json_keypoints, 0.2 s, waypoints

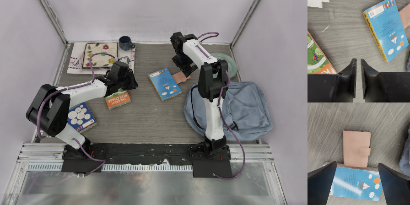R 451 -200 83, 26 -37 -89, -85 -52 -3, 88. L 340 70 95, 66 -36 -66, -9 -91 41, 8. Camera -184 -14 863, 47 -2 -88, 0 -100 2
{"right": {"points": [420.0, -155.6, 190.1, 496.8, -172.5, 84.7, 404.9, -228.4, 81.6]}, "left": {"points": [261.1, 114.1, 173.7, 338.9, 57.8, 100.5, 341.4, 82.9, 89.1]}}

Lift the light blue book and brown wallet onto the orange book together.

{"right": {"points": [427.2, -143.9, 170.2, 496.3, -160.7, 59.6, 402.4, -213.3, 61.2]}, "left": {"points": [276.4, 85.0, 177.5, 347.1, 20.2, 104.0, 350.3, 44.0, 91.2]}}
